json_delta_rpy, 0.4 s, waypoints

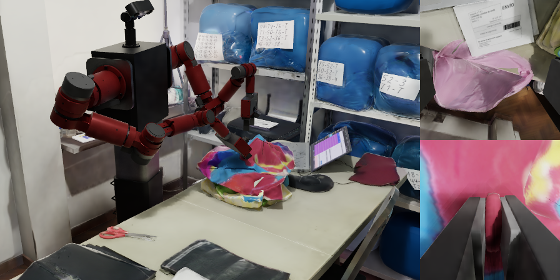R 453 129 170, 43 53 -73, 77 -63 -1, 9. L 377 434 202, 0 1 -100, 1 -100 -1, 78. Camera 941 -1677 920, -32 88 -34, 94 34 0

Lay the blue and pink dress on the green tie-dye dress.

{"right": {"position": {"x": -1.5, "y": 5.2, "z": -2.5}, "rotation": {"roll": -0.1, "pitch": -0.1, "yaw": 0.1}, "grip": 0.00}, "left": {"grip": 0.99}}
